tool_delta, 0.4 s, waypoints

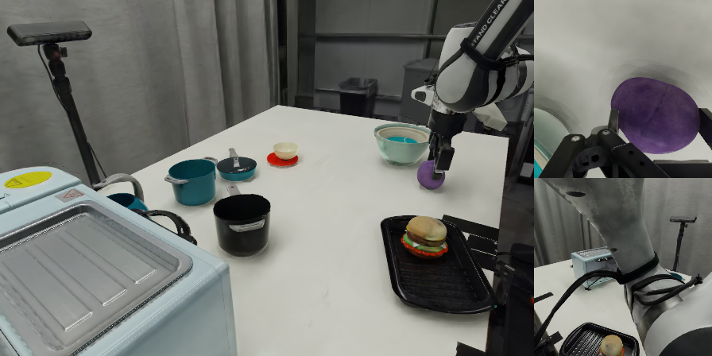R 410 397 801, 3 99 14, -23 15 -96, 72. Camera 445, -1 45 89, 100 3 0

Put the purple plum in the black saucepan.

R498495507503500500501
